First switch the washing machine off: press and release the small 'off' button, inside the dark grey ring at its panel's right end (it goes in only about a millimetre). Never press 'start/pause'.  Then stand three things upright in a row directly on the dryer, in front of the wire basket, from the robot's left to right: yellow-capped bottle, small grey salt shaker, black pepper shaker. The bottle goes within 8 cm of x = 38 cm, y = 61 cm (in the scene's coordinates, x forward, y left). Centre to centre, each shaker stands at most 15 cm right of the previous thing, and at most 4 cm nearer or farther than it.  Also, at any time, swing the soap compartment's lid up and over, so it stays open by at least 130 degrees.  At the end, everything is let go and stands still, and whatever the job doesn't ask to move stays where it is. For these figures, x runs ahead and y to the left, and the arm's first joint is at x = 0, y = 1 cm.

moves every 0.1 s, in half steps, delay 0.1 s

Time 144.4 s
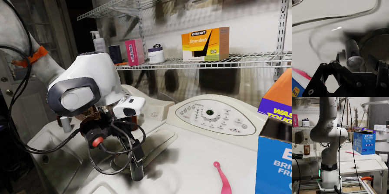C518 R481589362515598509449500586075e395450314

R503520502
R503516502
R503512502
R503510502
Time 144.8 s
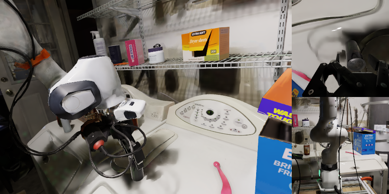C518 R481591362515598509449500586075e397450315

R503510502
R503508502
R505506504
R505504504
R505500504
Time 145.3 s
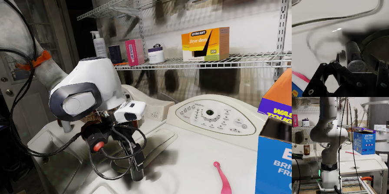C518 R481592362515599508449500586075e398450316

R505498504
R503498502
hold
hold
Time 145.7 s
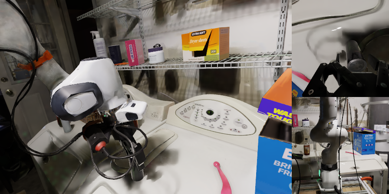C518 R482592362515599509449500586075e398450316

hold
R498500499502502501460
R498500499502502501460
R498500499500502500460
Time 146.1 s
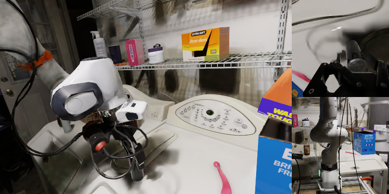C518 R482592362515599509449500586067e398450316

R498500499500500500460
R498500499500500500460
R498500499500500500460
R498500499500500500460
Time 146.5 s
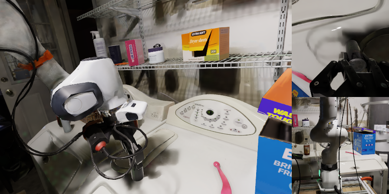C518 R482592362515599509449500586041e398450316

R497500500500500500460
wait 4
R498456499
R498410499
R498368499
R497336500
